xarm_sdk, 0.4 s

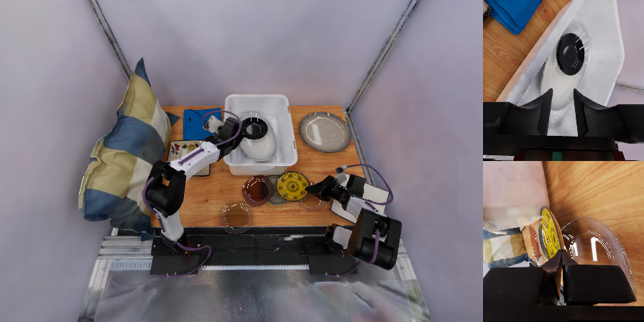R 232 -253 52, 65 57 -51, -16 -55 -82, 3. L 439 62 160, 79 -6 -60, 47 -57 67, 34. Camera -168 54 963, 51 -1 -86, 0 -100 1
right.set_servo_cartesian([232.5, -252.6, 51.5, -121.8, -15.6, -39.4])
right.set_gripper_position(32)
left.set_servo_cartesian([439.1, 62.5, 160.2, 132.0, -25.4, 64.8])
left.set_gripper_position(334)

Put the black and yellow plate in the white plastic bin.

right.set_servo_cartesian([214.8, -259.6, 87.1, -121.6, -17.4, -40.4])
right.set_gripper_position(0)
left.set_servo_cartesian([388.5, 67.6, 210.1, 124.0, -21.3, 47.7])
left.set_gripper_position(331)
